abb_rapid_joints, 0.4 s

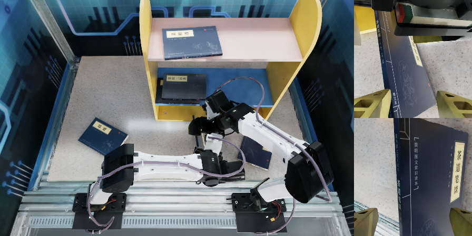R joints 33 81 59 -44 -19 35, 238 -83 126, 14 47 -87, 8 -88 -47, 68. L joints -84 117 97 -62 -45 -68, 158 -100 134, 72 -3 -69, -17 -98 -14, 44. Camera -167 -3 945, 50 1 -86, 0 -100 -1
T_ROB_R: MoveAbsJ [33.3,81.0,58.7,-44.0,-18.6,34.6], vmax, fine, tool0;
T_ROB_R: g_MoveTo 67.9;
T_ROB_L: MoveAbsJ [-84.3,117.4,97.3,-61.6,-45.3,-68.3], vmax, fine, tool0;
T_ROB_L: g_MoveTo 44.0;

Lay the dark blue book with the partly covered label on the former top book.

T_ROB_R: MoveAbsJ [33.7,83.4,52.5,-34.0,-17.1,36.6], vmax, fine, tool0;
T_ROB_R: g_MoveTo 67.2;
T_ROB_L: MoveAbsJ [-84.5,118.4,97.1,-61.4,-43.3,-68.8], vmax, fine, tool0;
T_ROB_L: g_MoveTo 43.6;
